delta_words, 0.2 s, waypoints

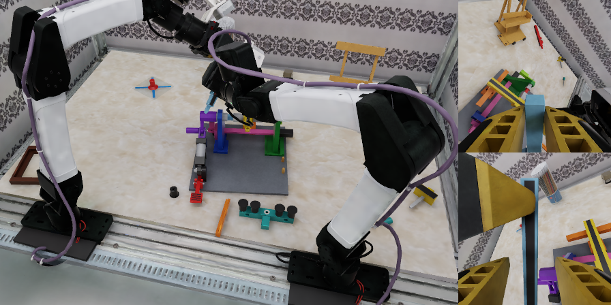R -15 515 760, -24 38 89, 82 57 -2, 47. L 2 475 805, 82 57 -2, 37 -55 -75, 18. Camera 755, 0 70 71, 100 1 0

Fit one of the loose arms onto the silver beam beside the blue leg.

R up 5 away 2 tipaway 0 open 1 L near 1 tipaway 0 close 18
